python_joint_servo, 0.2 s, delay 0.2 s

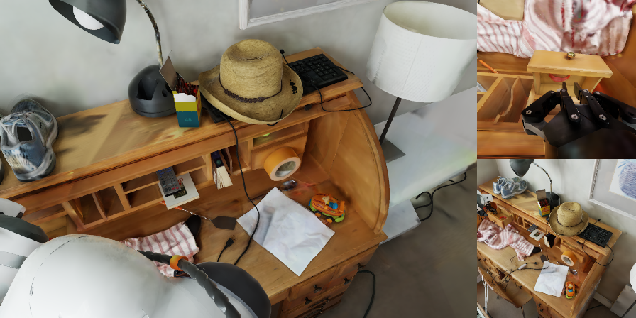R joints 27 29 15 -92 -31 139 47, 618 471 278, 42 9 -90, -20 98 0, 23. Camera 117 89 993, 64 -21 -74, -32 -95 -1
arm.servo_j([0.475, 0.507, 0.262, -1.600, -0.535, 2.432, 0.821])
arm.gripper.move(0.023)

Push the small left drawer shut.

arm.servo_j([0.423, 0.377, 0.278, -1.830, -0.541, 2.572, 0.774])
arm.gripper.move(0.007)
